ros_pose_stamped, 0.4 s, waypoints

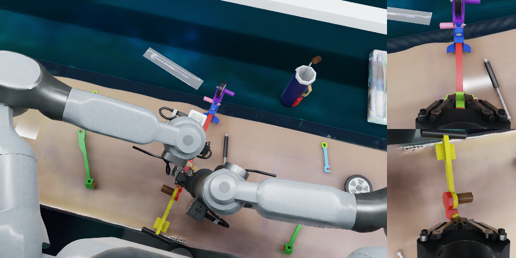R 260 44 75, 10 38 -92, 23 89 39, 3. L 382 22 84, 26 -5 -96, -17 -98 0, 16. Camera 136 -28 1060, 28 7 -96, 24 -97 0
right_pose: {position: {x: 0.2598, y: 0.0442, z: 0.0752}, orientation: {x: 0.125, y: 0.972, z: 0.197, w: 0.027}}
right_gripper: {position: 0.0030}
left_pose: {position: {x: 0.3818, y: 0.0224, z: 0.0837}, orientation: {x: 0.987, y: -0.086, z: 0.132, w: 0.012}}
left_gripper: {position: 0.0160}

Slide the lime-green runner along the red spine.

right_pose: {position: {x: 0.2589, y: 0.0415, z: 0.0713}, orientation: {x: 0.127, y: 0.973, z: 0.191, w: 0.024}}
right_gripper: {position: 0.0036}
left_pose: {position: {x: 0.3671, y: 0.0255, z: 0.0826}, orientation: {x: 0.988, y: -0.088, z: 0.128, w: 0.011}}
left_gripper: {position: 0.0048}
